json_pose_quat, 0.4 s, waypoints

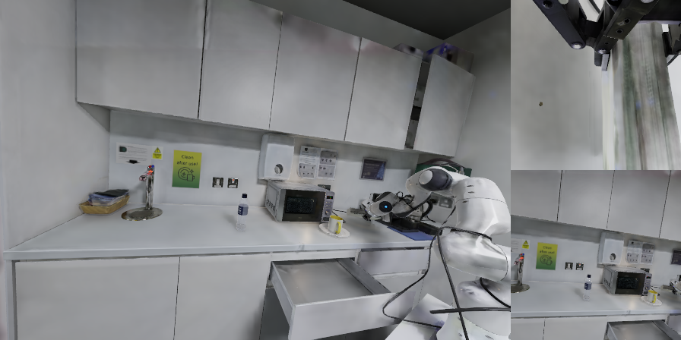R 614 -535 88, 62 -65 -43, 30 -31 90, 46. Camera -28 909 466, 86 -50 -10, -49 -86 11
{"arm": {"position": [0.614, -0.535, 0.088], "rotation": [0.496, 0.785, 0.316, 0.196], "gripper": 0.046}}

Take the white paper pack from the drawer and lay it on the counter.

{"arm": {"position": [0.624, -0.543, 0.068], "rotation": [0.501, 0.784, 0.312, 0.196], "gripper": 0.006}}
